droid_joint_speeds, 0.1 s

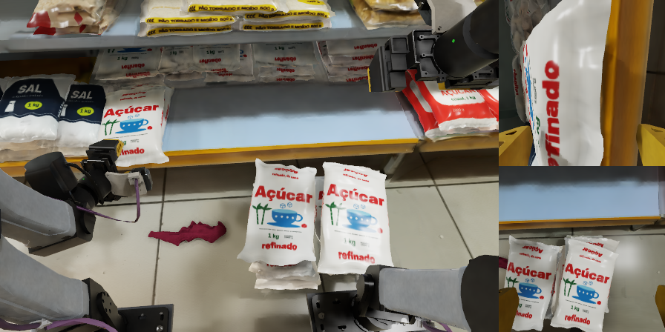R joints -13 77 97 -84 -6 -10, 272 -273 308, 46 1 -89, -1 -100 -2, 92. L joints 18 95 14 52 32 97, 341 248 49, 87 -28 -41, -44 -4 -90, 68. Camera -49 -7 603, 54 -4 -84, -7 -100 1

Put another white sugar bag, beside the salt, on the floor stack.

[0.00, 0.00, 0.00, 0.00, 0.00, 0.00, 0.00, 0.02, 0.42, 0.16, 0.46, 0.13, -0.07, 0.27]
